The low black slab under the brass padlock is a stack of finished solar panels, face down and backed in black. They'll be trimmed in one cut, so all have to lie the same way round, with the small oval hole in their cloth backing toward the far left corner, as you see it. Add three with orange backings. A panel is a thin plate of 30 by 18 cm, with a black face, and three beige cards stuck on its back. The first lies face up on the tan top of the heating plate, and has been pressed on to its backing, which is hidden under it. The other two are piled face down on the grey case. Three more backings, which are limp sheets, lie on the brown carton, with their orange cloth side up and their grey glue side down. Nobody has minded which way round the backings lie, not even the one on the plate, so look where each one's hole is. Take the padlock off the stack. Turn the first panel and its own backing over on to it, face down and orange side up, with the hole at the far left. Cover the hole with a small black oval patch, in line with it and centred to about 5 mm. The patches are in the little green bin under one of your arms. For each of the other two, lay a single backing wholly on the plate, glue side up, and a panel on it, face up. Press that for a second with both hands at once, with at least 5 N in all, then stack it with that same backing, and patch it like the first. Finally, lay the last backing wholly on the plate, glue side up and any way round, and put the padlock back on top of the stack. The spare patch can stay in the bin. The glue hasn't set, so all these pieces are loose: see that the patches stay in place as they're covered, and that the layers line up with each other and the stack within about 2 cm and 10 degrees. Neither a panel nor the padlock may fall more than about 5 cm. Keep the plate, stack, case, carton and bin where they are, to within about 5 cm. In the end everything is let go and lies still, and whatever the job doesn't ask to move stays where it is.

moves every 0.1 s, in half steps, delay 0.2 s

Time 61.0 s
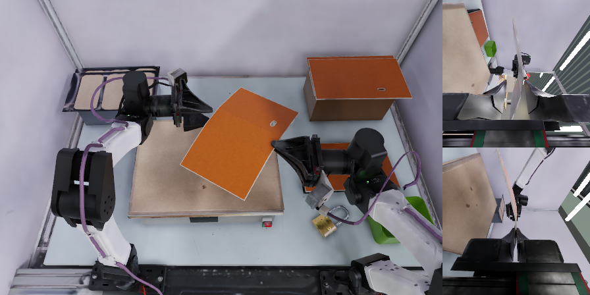C557 R525659349400502504498400501003 L491663376600503505503400505042

L513472484511494496500
L511470486511494498500
L506466489511494498500
L502466492513494496500
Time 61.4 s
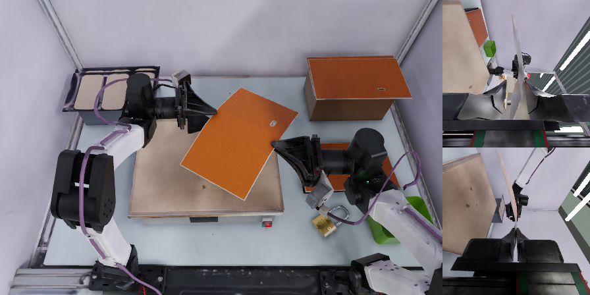C557 R525659349400502504498400501003 L493663375600503505503400505042

L499468494511494498500
L499472494511494498500
L499472494509494498500
L500474492509496498500
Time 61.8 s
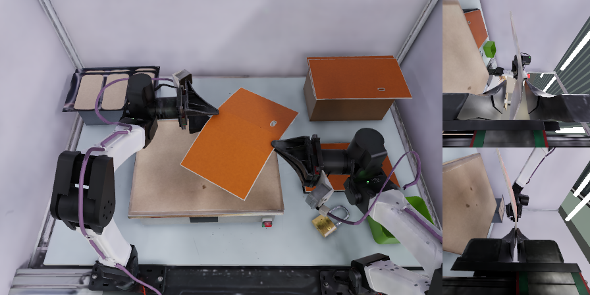C557 R525659349400502504498400501003 L494662375600503507503400504042

L499482494507498497500
L500494498
hold
L500504502
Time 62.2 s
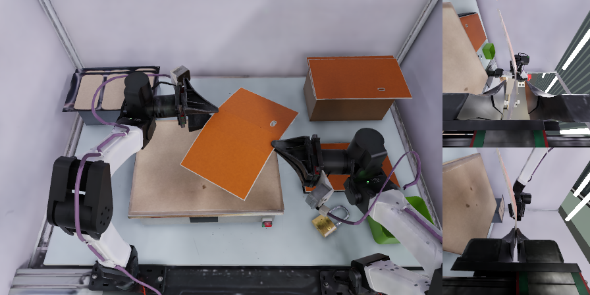C557 R525659349400502504498400501003 L494658373600502508502400500042

L500504502
L500504502
L500504502
L500506502
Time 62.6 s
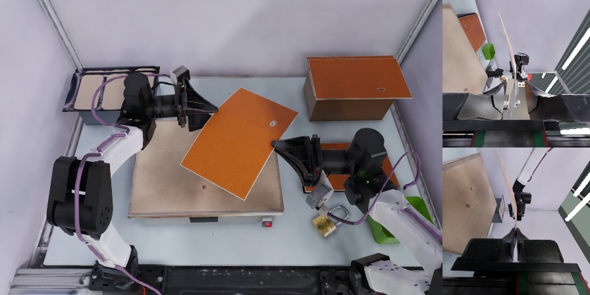C557 R525659349400502504498400501003 L494658373600501508501400499042

L500506502
L500506502
L500506502
L500506502
L500506502
L500504502
L500504502
L500504502
L500504502
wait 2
L500500500500500500460
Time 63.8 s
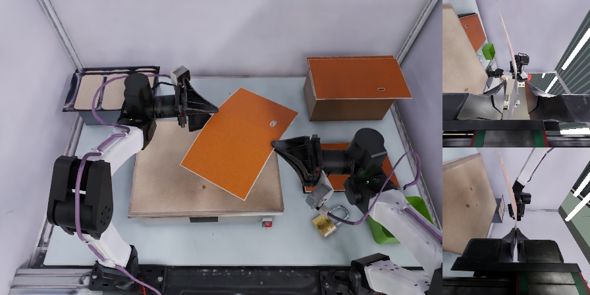C557 R525659349400502504498400501003 L494659374600501508501400500042

L500500500500500500460
L500498500500500500473
hold
hold
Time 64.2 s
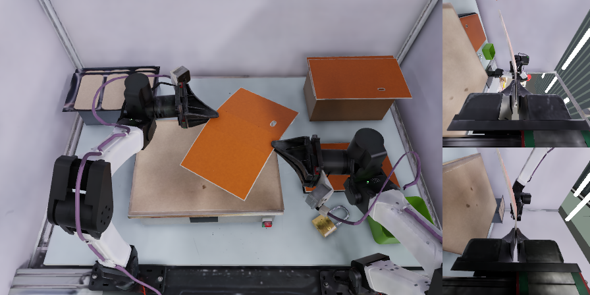C557 R525659349400502504498400501003 L494659374600501508501400500003

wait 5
R500500500500502500537
R500500500500502500537
R500500500500502500531
hold
hold
